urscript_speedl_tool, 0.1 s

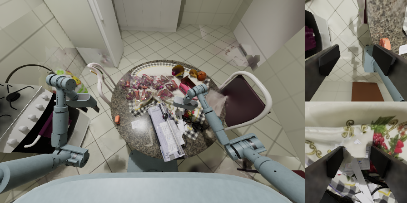R 235 772 368, 8 98 16, 95 -3 -30, 59. L -412 640 298, 0 100 2, 100 0 0, 73. Base. Head 0 60. Camera 792, 0 87 50, 100 0 0

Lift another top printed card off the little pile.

speedl(in_tool([-0.006, 0.011, -0.028, -0.02, -0.02, 0.00]), a=5) # right
rq_move(90) # right
speedl(in_tool([0.000, 0.000, 0.000, 0.00, 0.00, 0.00]), a=5) # left
rq_move(47) # left
set_base([0.000, 0.000, 0.00])
set_head([0.00, 0.00])
